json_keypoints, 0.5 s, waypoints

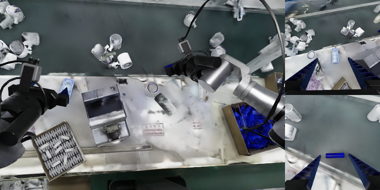R 535 -74 24, 56 26 -79, 42 -91 0, 95. L 379 411 152, 68 -15 -72, -21 -98 0, 103. Camera 144 212 824, 28 -16 -95, -5 -99 15
{"right": {"points": [467.8, -105.4, 118.2, 510.7, -22.3, 23.6, 558.9, -126.7, 23.5]}, "left": {"points": [297.1, 428.5, 238.3, 365.7, 350.7, 152.2, 392.1, 470.7, 152.5]}}

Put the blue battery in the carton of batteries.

{"right": {"points": [470.1, -108.5, 99.7, 512.9, -25.1, 4.9, 561.2, -130.7, 4.9]}, "left": {"points": [297.0, 428.6, 238.2, 365.7, 350.8, 152.1, 392.0, 471.0, 152.4]}}
